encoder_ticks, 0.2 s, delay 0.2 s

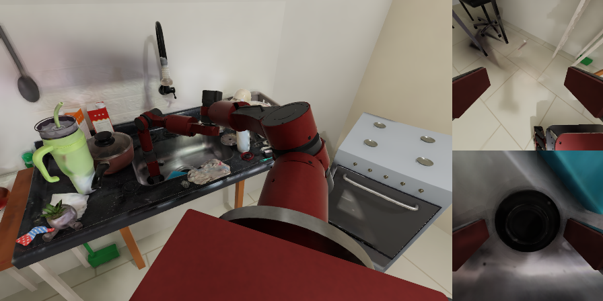R joints -28 50 33 -35 67 81 123, 627 -633 -109, 0 0 -100, -74 68 0, 92. L joints -66 -89 107 -128 18 56 -16, 470 416 -129, 76 -1 -65, 0 -100 2, 92. Torso joints 569. Base. Head -69 37. Camera 52 -54 606, 28 -75 -60, -93 -36 1
1731,2614,2427,1653,2805,2968,3445,92,1297,1031,3260,594,2253,2689,1862,92,569,0,0,2048,1266,2470

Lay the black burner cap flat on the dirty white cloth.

1728,2617,2429,1660,2804,2963,3441,92,1297,1031,3260,594,2253,2689,1862,92,569,0,0,2048,1267,2470
